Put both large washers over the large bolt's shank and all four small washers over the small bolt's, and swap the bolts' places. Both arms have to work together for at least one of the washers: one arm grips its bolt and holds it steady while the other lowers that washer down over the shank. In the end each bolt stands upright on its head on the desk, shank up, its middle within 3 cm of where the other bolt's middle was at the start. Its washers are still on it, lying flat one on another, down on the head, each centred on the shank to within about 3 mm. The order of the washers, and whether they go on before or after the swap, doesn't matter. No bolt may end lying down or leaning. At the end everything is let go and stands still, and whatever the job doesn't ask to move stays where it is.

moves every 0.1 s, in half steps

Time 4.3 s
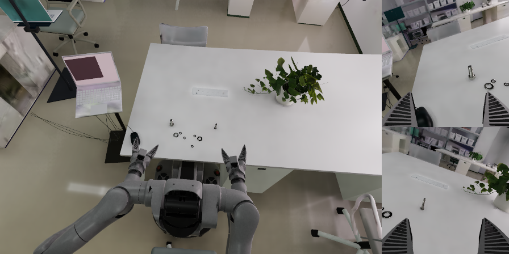C558 R568771384507537593595468505119e534733224 L440773392507540592594528480119e376707256

L495496512492514497460
L490494525484526491460
L480500523478530490460e518484466
L476500524478530490468e511512485
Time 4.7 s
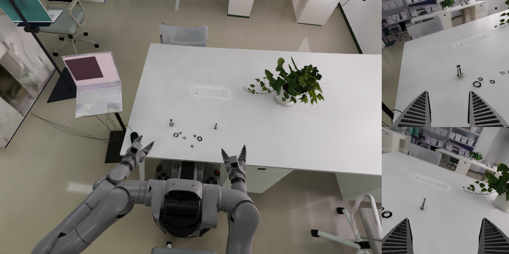C558 R568771384507537593595468505119e534733224 L441772395525547585590520462068e377702253

L475494533481528490476
L484494536482530489495
L498502537481532490500e464512580
L503510537481532490500e463510597
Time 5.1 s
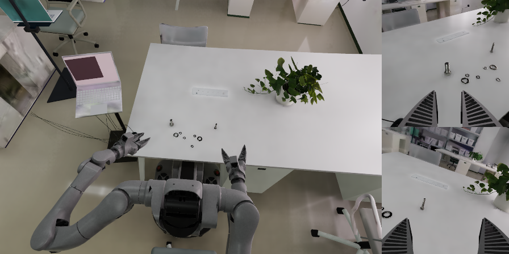C558 R568771384507537593595468505119e534733224 L438773401548557567579504439042e372703265

L516514542479520503500
L523520544475508514500
L543532537473504521500
L546540537474502525500
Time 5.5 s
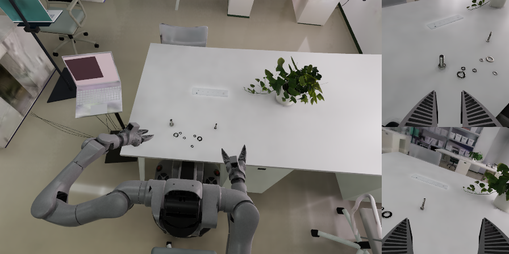C558 R568771384507537593595468505119e534733224 L444778408546571553576498436042e367698290

L535528525483502520500
L535526525485502519500
L539536526481498517500
L531524520488502513500
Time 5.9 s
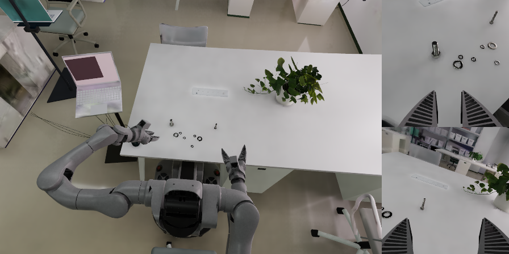C558 R568771384507537593595468505119e534733224 L450788409538582542576497436042e370691310

L529498541492500512500e508540602
L547496560489500518500e523606659
L570506569482502524500e550618710
L595508568479508527500e571598739
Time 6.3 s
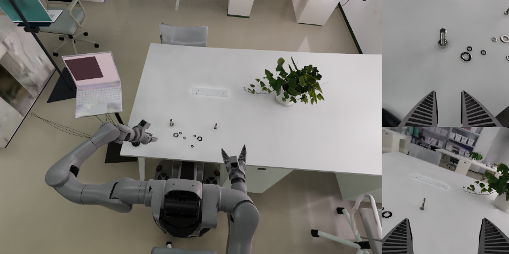C558 R568771384507537593595468505119e534733224 L446795411532586539582495443042e370700318

L630508574473518532500e606568783
L633490566480526531500e603528761
L625470560488534532500e594488729
L621472567487534536500e620458738
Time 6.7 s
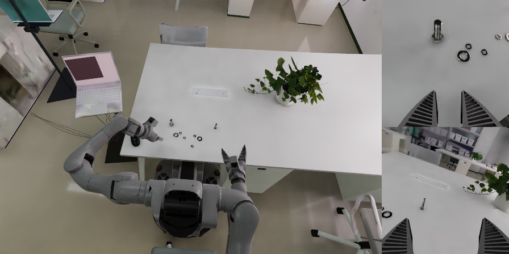C558 R568771384507537593595468505119e534733224 L456802413528592527583490445042e378710338

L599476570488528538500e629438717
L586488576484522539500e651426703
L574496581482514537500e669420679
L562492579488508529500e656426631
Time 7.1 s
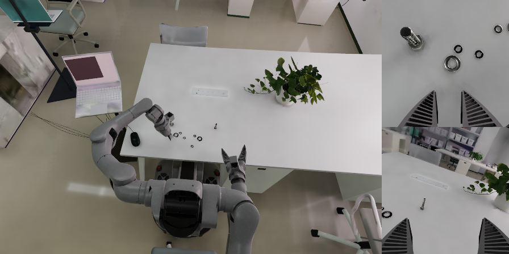C558 R568771384507537593595468505119e534733224 L469807420510599510578498438042e400703368

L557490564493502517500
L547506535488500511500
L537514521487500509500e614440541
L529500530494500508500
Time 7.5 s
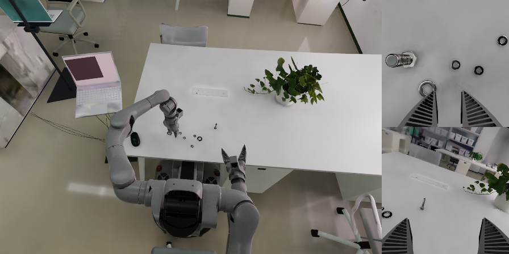C558 R568771384507537593595468505119e534733224 L477811426502600501578499438042e423693379

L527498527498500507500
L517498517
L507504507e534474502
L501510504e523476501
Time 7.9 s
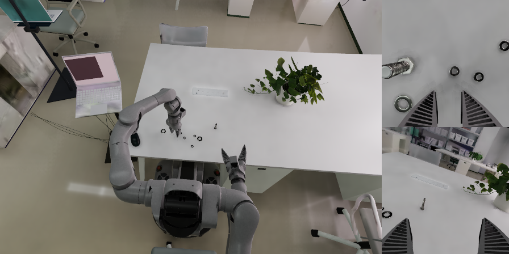C558 R568771384507537593595468505119e534733224 L479813427499600499578500438042e433689381

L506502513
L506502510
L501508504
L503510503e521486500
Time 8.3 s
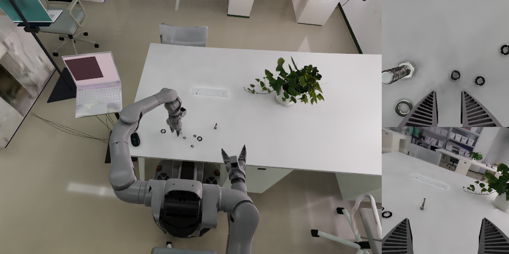C558 R568771384507537593595468505119e534733224 L479814428499600500578501437042e435687381

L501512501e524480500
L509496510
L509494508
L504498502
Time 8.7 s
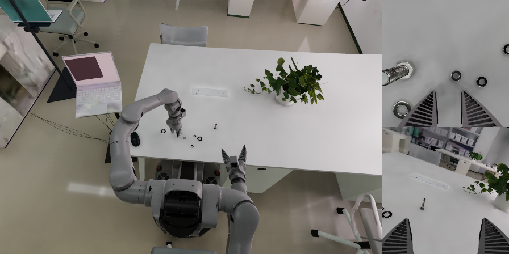C558 R568771384507537593595468505119e534733224 L479815428499600500578501437042e437685381

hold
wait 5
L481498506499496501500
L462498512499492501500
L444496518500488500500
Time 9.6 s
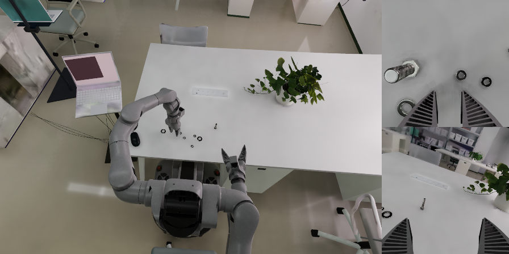C558 R568771384507537593595468505119e534733224 L476815430499600500580501440042e436685381

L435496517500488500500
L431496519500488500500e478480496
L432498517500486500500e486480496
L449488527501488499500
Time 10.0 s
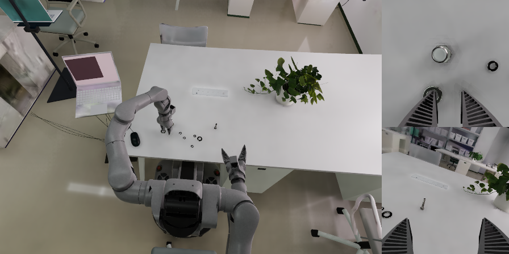C558 R568771384507537593595468505119e534733224 L463815433499600500585501447042e431682380

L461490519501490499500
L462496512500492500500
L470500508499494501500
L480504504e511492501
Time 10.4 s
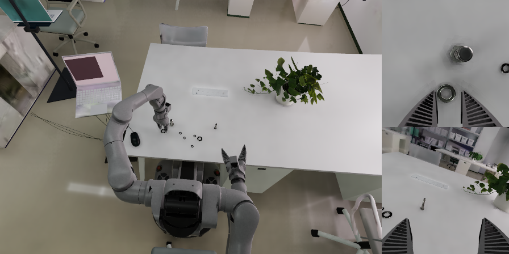C558 R568771384507537593595468505119e534733224 L457814435499600499587500451042e429682380

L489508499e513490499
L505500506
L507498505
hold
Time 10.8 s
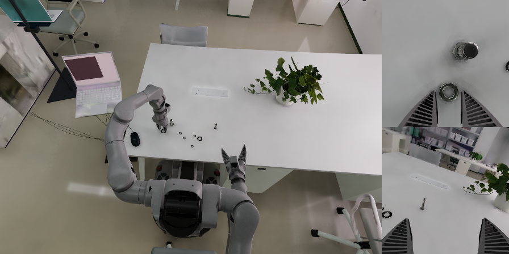C558 R568771384507537593595468505119e534733224 L456815435499600499587501451042e431681380

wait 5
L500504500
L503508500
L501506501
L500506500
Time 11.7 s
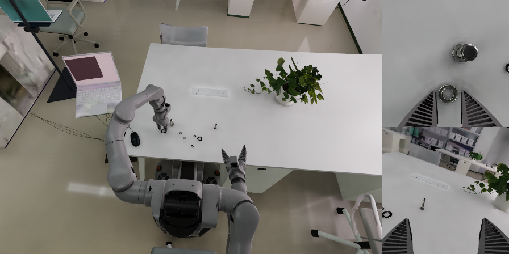C558 R568771384507537593595468505119e534733224 L457815436499600499587500451042e432681380

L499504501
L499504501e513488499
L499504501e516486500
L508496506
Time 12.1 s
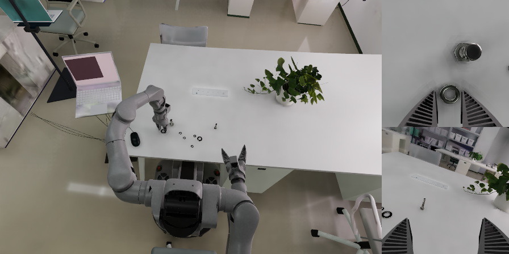C558 R568771384507537593595468505119e534733224 L456816436499600499587501451042e433681380

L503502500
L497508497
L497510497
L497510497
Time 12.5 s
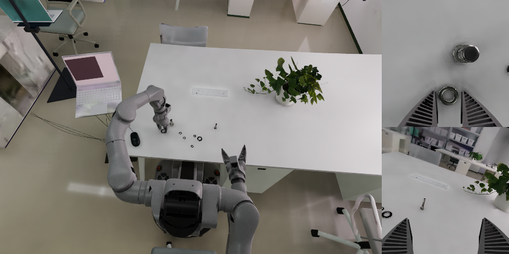C558 R568771384507537593595468505119e534733224 L457817436499600500587501451042e434681380

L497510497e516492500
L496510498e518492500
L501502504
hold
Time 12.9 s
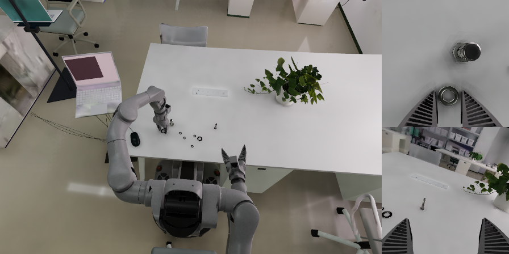C558 R568771384507537593595468505119e534733224 L457818436499600499587501451042e436681381

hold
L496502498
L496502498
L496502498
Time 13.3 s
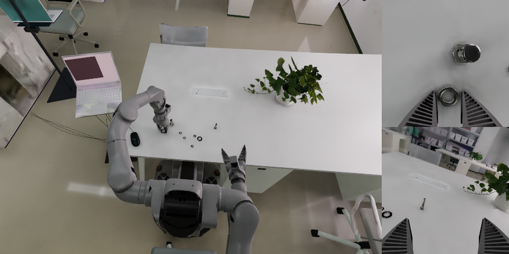C558 R568771384507537593595468505119e534733224 L457818436499600499587500451042e436680381

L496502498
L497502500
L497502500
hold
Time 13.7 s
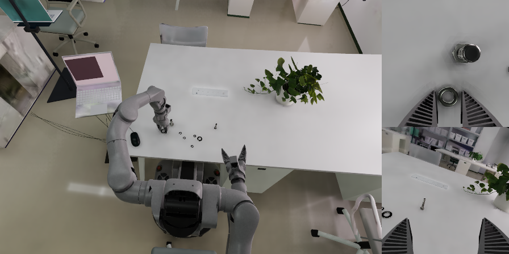C558 R568771384507537593595468505119e534733224 L457818436499600499587500451042e436680381

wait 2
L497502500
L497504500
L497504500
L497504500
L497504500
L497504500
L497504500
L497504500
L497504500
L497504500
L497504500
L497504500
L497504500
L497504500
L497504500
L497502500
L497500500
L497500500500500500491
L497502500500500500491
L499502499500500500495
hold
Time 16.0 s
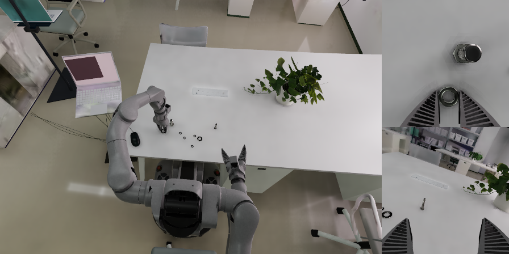C558 R568771384507537593595468505119e534733224 L457818436499600500587501451034e436680381

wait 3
L499504499
L499504499500500500494
L499504499500500500494
L499504499500500500494
L499504499500500500505
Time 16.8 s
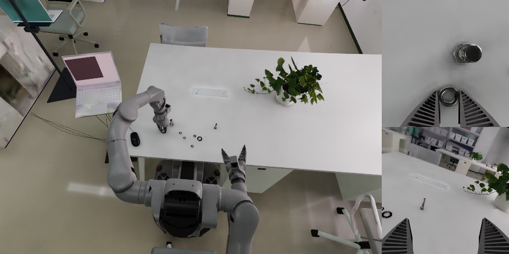C558 R568771384507537593595468505119e534733224 L457818436499600500587501451034e436680380

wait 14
L503488500500502500500
L505474503500506500500
L511452509500514500500
L516438515500522500500
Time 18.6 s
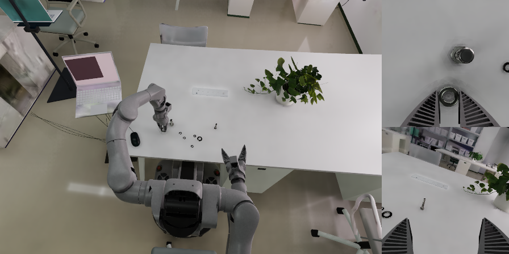C558 R568771384507537593595468505119e534733224 L458812437499600500584500446034e437677380

L527424524500532500500
L532418530500540500500
L535430530501538501500
L532448530501536501500
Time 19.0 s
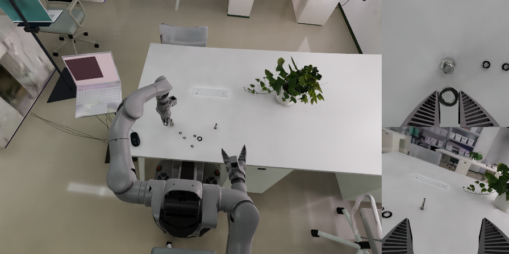C558 R568771384507537593595468505119e534733224 L463799442499600499567500426034e445671378

L532466530501536499500
L534476532501536499500
L531486529501534499500e541508495
L530494527503532500500
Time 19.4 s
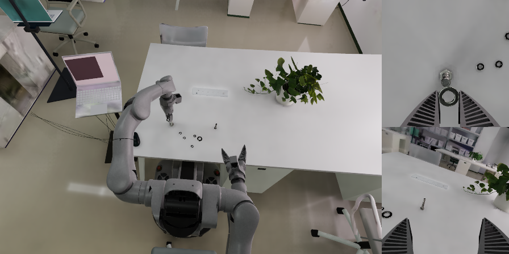C558 R568771384507537593595468505119e534733224 L468796447499600500548500412034e453671377

L524500521503524500500
L519508515500518500500
L507518507500508500500
L505522503
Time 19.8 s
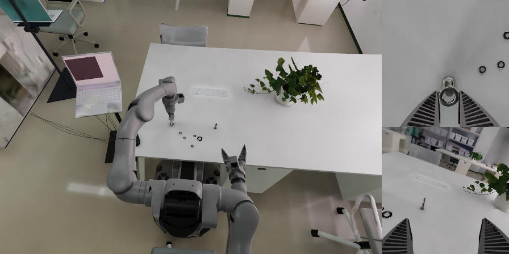C558 R568771384507537593595468505119e534733224 L471797450499600501538501408034e456674377

L500516500
L503512497
L503506500
L503504500
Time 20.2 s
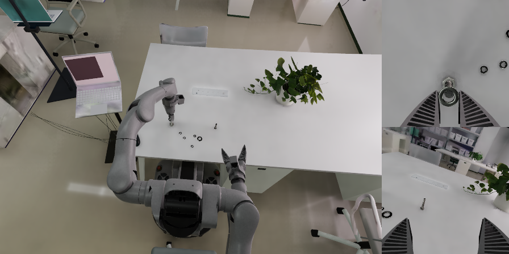C558 R568771384507537593595468505119e534733224 L471799450499600501538501408034e456675378

hold
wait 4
L504502499
L504504496
L501502499
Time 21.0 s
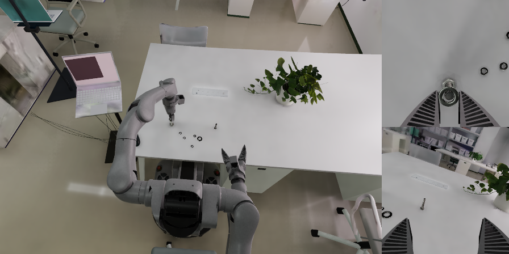C558 R568771384507537593595468505119e534733224 L471800450499600501538501408034e456675378

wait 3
L497504497
L496506498
L497508497
L499508499
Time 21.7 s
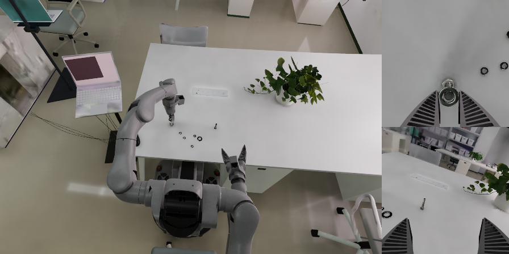C558 R568771384507537593595468505119e534733224 L471800450499600501538501408034e456676378

L499506499
L501506499
L500506500
L500506500
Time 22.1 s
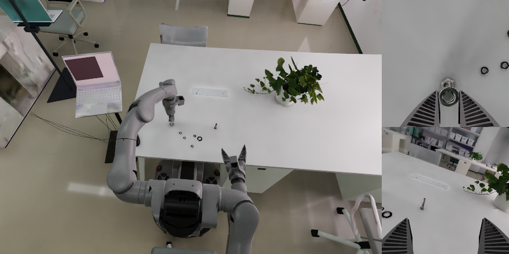C558 R568771384507537593595468505119e534733224 L471802450499600501539501408034e456676378

L501504501
L503504500
hold
hold
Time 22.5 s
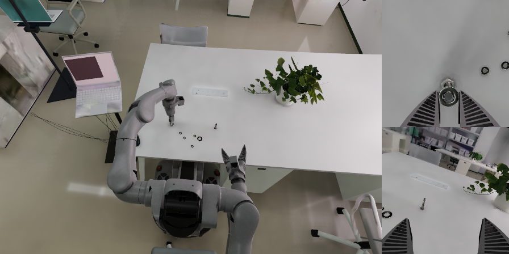C558 R568771384507537593595468505119e534734225 L471802450499600501539501408034e456677378

hold
hold
R513490521498492513460 L501508501
R527478543497482524460 L500516500
R535460560501480528460 L500520500
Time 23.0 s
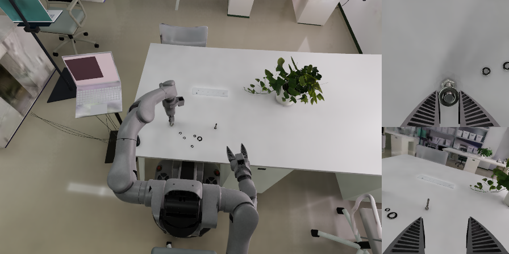C558 R572770387496540592597479514071e539747235 L471804450499600501539501408034e456678378

R530458567501480531460 L500520500
R520474571501480531462e604610648 L500520500
R510484574501480528486e601572632 L500520500
R499506571492486512500 L500520500
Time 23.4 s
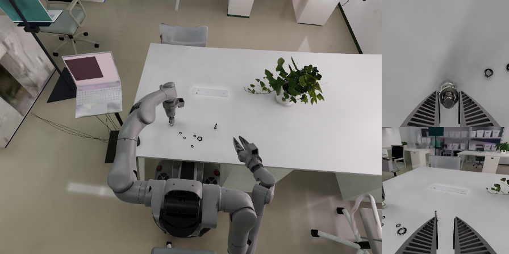C558 R575768400475539589596499527028e557768261 L471808450500600501539501408034e457681379

R490520570485492498500 L500518500
R487514546489494494500 L499512501
R488518540492496494500 L499510501
R479536545488496495500 L497512500
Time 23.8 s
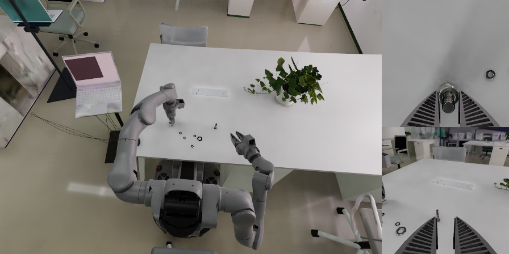C558 R571773409472547584595500531029e568771275 L471810450500600500539501408033e457683379

R476538548488496495500 L497512500
R480536550488498492500 L499512501
R476540551486496494500 L499514501
R477538552486496494500 L497514500
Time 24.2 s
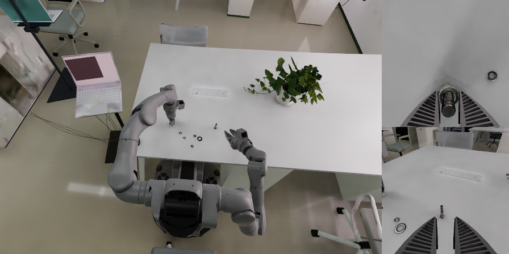C558 R564782418471556577594500534029e574771287 L472813449500600500539500408033e458685379

R478538554488498492500 L496508501500502503514
R477538555488496492500 L497502503500502503510
R478536554488496495500 L497500500500500500506
R480536553486498494500 L496486501
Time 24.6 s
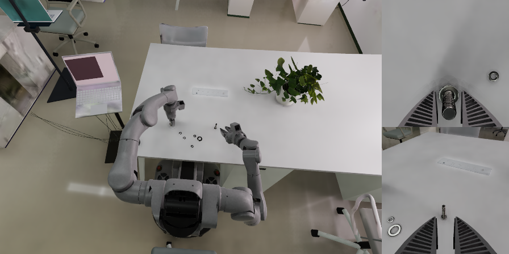C558 R558791428471564571593500538029e578769300 L471813450499600500538501408042e458685379

R473540551485498495500e588452575 L497470500
R484538549485498492500e577450578 L499462501
R493548552488500492500e552462561 L496454498
R502550557496502493500e522480540 L496448498
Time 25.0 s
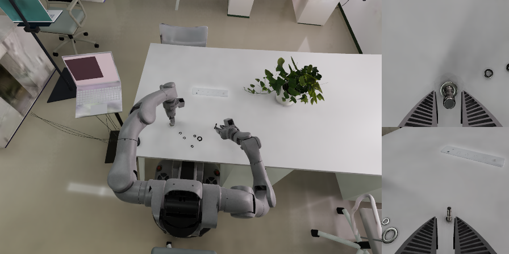C558 R553800436472571565592501539029e587764310 L471806450500600501538501408042e457680378

R499528535 L497464500
R499506514 L497464500
R501498504 L496456496
Re518490500 L495460494507496493508
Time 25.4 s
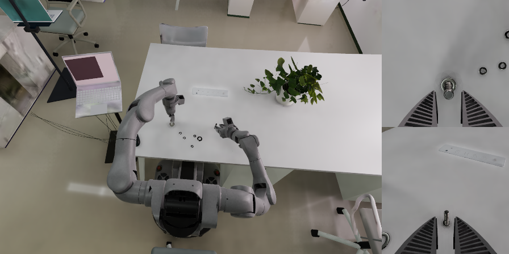C558 R553803439472571565592500539029e588763312 L472799450501600502538501408044e453674377

Re523486499 L493472493515492484508
R505500503 L482482486518486476505e338444489
L480488486521484473500e323468478
L471498480520482471500
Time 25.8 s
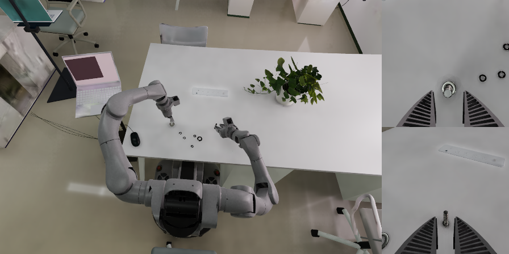C558 R553803439473571565592500539029e591761312 L471797448516597517547508412049e426664374

Re524484497 L480498480522484470500
Re530482498 L488494484523486469500
R510498502 L490496482523486469500
L490500482522484470500
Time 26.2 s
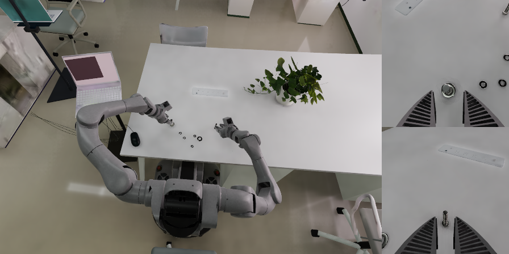C558 R553803439473571565592499539029e594760312 L469796446532588535557511419049e400668364

L491502484523484469500
Re527482497 L490506482523486469500e404570428
Re530480498 L490510480523486469500
R508498503 L487518479520484469500
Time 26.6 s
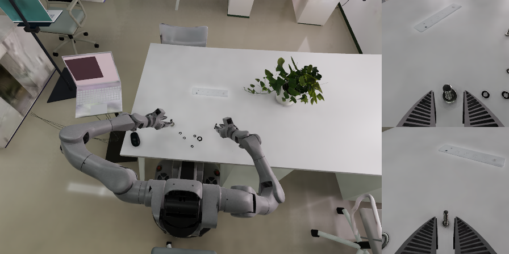C558 R553802439473570565592499539029e596758312 L467797444545572553567512427049e383680351

L489522478520484469500
R496500498 L490522480522484470500
Re524482497 L490526477522486470500
Re527478497 L490528477522486470500
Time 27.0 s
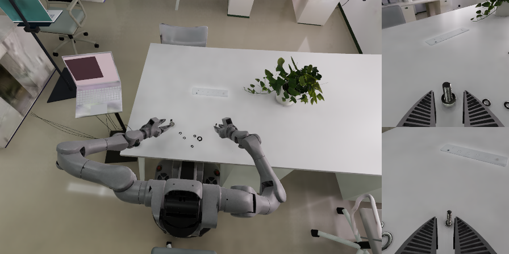C558 R552803439472571565592500539029e598757312 L466799442552551568576508436049e378694345

R511498504 L486532478522486470500
L493536477520486471500
L499540477520488471500e548598548
L511536485512494481500e544574541
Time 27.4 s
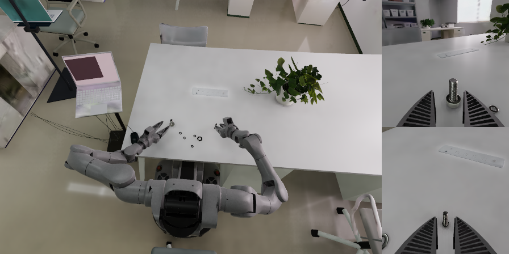C558 R553802440473570566592499539029e599755312 L463803441552531580583502445049e382708350

R497502497e520482498 L518530490505500493500
Re521482500 L514518501
R507496505 L511512504
L508508503
